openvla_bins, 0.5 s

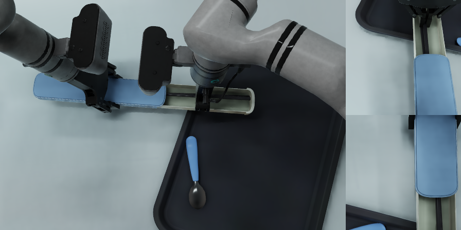R 53 -37 798, -2 24 97, 6 -97 24, 5. L -113 -45 798, 42 26 87, -7 97 -25, 50. Camera 826, 0 -25 -97

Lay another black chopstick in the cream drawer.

128 128 128 128 128 127 79 128 128 128 128 128 128 31
